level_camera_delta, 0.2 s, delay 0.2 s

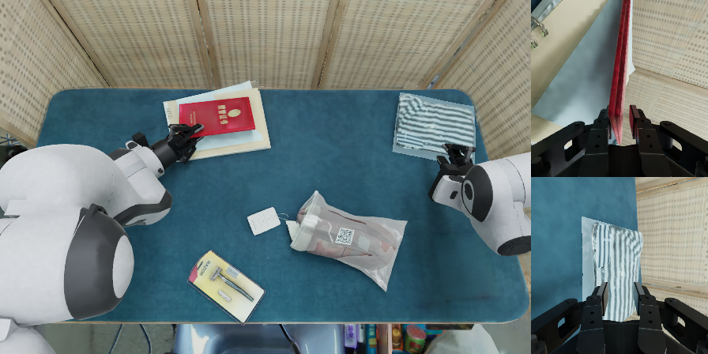R 488 753 361, 7 55 83, 9 -83 55, 30. L -189 805 454, 65 28 71, -4 -92 40, 20. Camera 871, 1 93 36, 100 -1 0

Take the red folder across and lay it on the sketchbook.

R547551522493510498501 L502507501487500497521
